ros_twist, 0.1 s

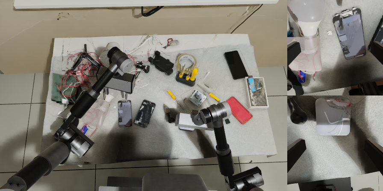R 389 -151 112, 18 -2 -98, -8 -100 0, 68. L 514 185 118, -14 3 -99, -21 -98 0, 82. Camera 58 59 1228, 38 0 -92, 5 -100 2

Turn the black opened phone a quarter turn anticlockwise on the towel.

right_twist: {linear: {x: -0.001, y: 0.032, z: 0.001}, angular: {x: 0.00, y: -0.01, z: 0.03}}
right_gripper: {position: 0.066}
left_twist: {linear: {x: 0.002, y: -0.027, z: -0.001}, angular: {x: 0.00, y: 0.00, z: 0.00}}
left_gripper: {position: 0.081}
